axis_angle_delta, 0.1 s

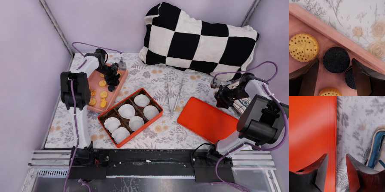R 290 -388 73, 28 42 -86, 84 -54 2, 34. L 472 215 44, 15 -55 -82, -97 -25 -1, 55. Camera -123 11 857, 51 2 -86, 1 -100 -2

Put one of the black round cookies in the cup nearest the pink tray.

right position: 0.0 0.0 0.0; gripper: 3.4
left position: -0.2 -0.1 -0.5; rotation: 0.06 1.00 -0.06 0.9; gripper: 5.4
